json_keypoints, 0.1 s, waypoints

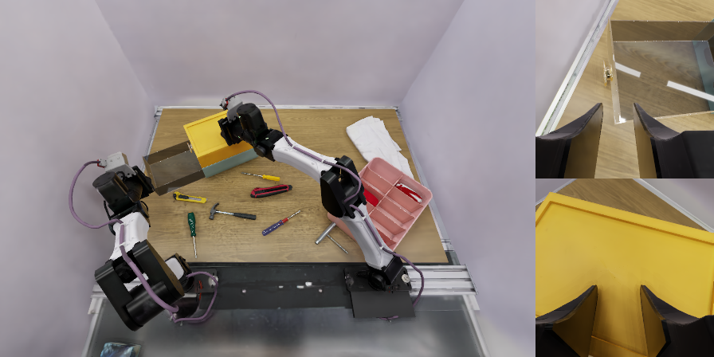R 492 185 164, 67 67 -33, 71 -70 0, 43. L 305 462 127, 88 26 -40, 34 -93 15, 30. Camera -111 44 854, 50 -1 -87, -1 -100 0
{"right": {"points": [412.2, 104.1, 202.6, 469.6, 207.1, 163.5, 514.7, 162.4, 163.6]}, "left": {"points": [199.1, 431.3, 174.8, 313.1, 438.9, 130.3, 296.3, 485.2, 123.0]}}

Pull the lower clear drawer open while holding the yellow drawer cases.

{"right": {"points": [412.2, 103.1, 228.1, 472.7, 206.5, 195.3, 517.1, 160.9, 195.4]}, "left": {"points": [204.6, 403.0, 194.2, 311.6, 419.9, 136.9, 289.3, 464.7, 130.5]}}
